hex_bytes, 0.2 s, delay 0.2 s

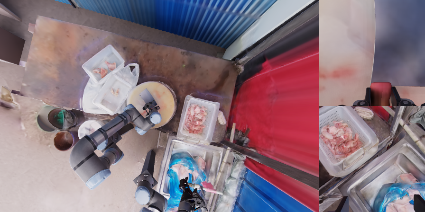R 195 909 -447, 35 89 29, 63 1 -78, 87. L -70 1236 10, -14 98 17, 79 0 61, 30. Camera 1364, -1 100 4, 100 1 0

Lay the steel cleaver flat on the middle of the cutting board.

80080080080080080000B8017FD807800800800F07
